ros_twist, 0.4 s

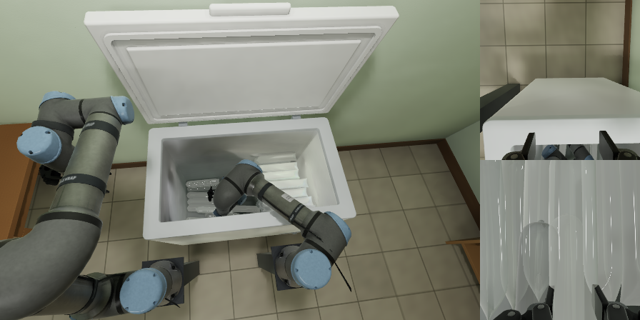R 371 48 86, -38 25 -89, 91 -11 -41, 39. L 351 409 910, 0 0 -100, 100 0 0, 64. Camera 78 1 1688, 38 -9 -92, -11 -99 5

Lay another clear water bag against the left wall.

right_twist: {linear: {x: 0.002, y: 0.000, z: 0.004}, angular: {x: 0.00, y: 0.00, z: 0.00}}
right_gripper: {position: 0.000}
left_twist: {linear: {x: 0.000, y: 0.000, z: 0.000}, angular: {x: 0.00, y: 0.00, z: 0.00}}
left_gripper: {position: 0.064}
